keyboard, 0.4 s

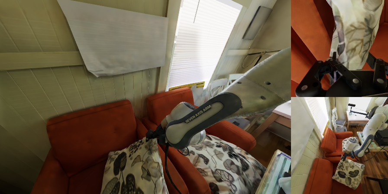R 57 550 357, -45 89 6, -89 -44 -10, 71. Camera 548, 2 52 86, 100 -3 0

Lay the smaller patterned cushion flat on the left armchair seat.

> a45 f29 w1 k3 q6 j4 x31
